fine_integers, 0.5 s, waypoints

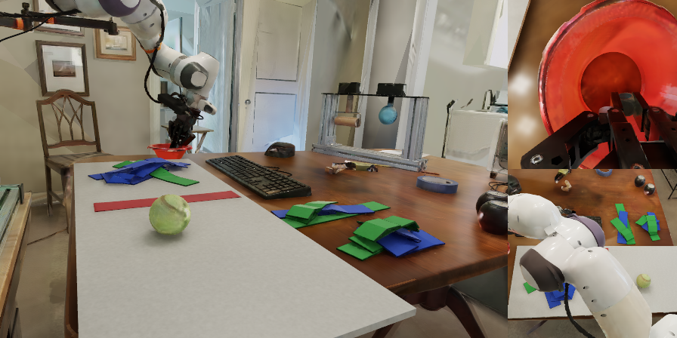R 509 549 35, -30 20 -93, -33 89 30, 17. Camera 199 -654 249, 46 86 -22, 89 -46 5
50905,54893,3542,5529,-27999,-3698,1675

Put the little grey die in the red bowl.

50505,54860,3252,5313,-28070,-3254,20
